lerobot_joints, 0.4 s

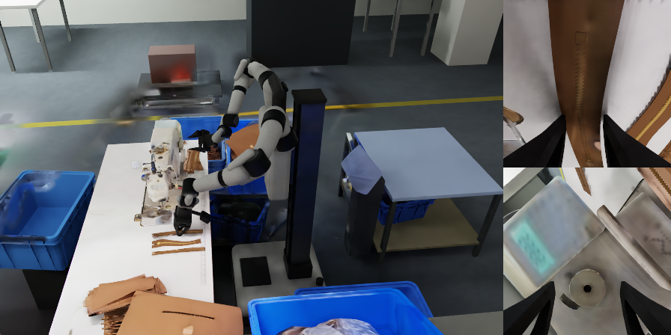R joints -83 71 -113 -136 -117 -18 -77, 417 -222 127, 88 -35 -32, 0 67 -75, 55. L joints -67 62 -80 -94 -68 -40 -29, 470 274 10, 26 1 -97, 0 100 1, 31. Torso joints 520. Base. Camera 327 1641 1245, -9 -82 -56, -99 11 0
{"right_j1.pos": -82.8, "right_j2.pos": 71.1, "right_j3.pos": -112.7, "right_j4.pos": -135.8, "right_j5.pos": -117.3, "right_j6.pos": -17.9, "right_j7.pos": -77.2, "right_grip.pos": 61, "left_j1.pos": -67.3, "left_j2.pos": 61.6, "left_j3.pos": -79.9, "left_j4.pos": -94.2, "left_j5.pos": -68.3, "left_j6.pos": -39.9, "left_j7.pos": -29.1, "left_grip.pos": 34, "t1.pos": 520.0, "forward.pos": 0.0, "left.pos": 0.0, "turn_left.pos": 0.0}

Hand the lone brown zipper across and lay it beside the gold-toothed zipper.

{"right_j1.pos": -82.8, "right_j2.pos": 70.8, "right_j3.pos": -112.2, "right_j4.pos": -135.7, "right_j5.pos": -116.9, "right_j6.pos": -17.9, "right_j7.pos": -77.2, "right_grip.pos": 62, "left_j1.pos": -67.3, "left_j2.pos": 61.6, "left_j3.pos": -79.8, "left_j4.pos": -94.2, "left_j5.pos": -68.2, "left_j6.pos": -39.9, "left_j7.pos": -29.0, "left_grip.pos": 59, "t1.pos": 520.0, "forward.pos": 0.0, "left.pos": 0.0, "turn_left.pos": 0.0}
